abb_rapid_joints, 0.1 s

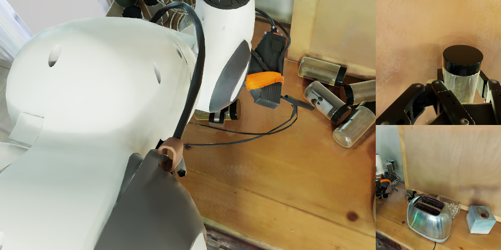R joints 28 -6 -17 -152 8 144 -102, 398 96 35, -6 11 -99, -95 -31 2, 43. Camera 70 -138 810, 31 32 -89, 46 -87 -16
MoveAbsJ [27.7,-5.7,-16.7,-152.4,7.6,143.7,-102.1], vmax, fine, tool0;
g_MoveTo 43.5;

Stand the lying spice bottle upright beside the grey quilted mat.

MoveAbsJ [26.5,-11.0,-15.5,-154.4,2.4,142.4,-97.1], vmax, fine, tool0;
g_MoveTo 3.8;
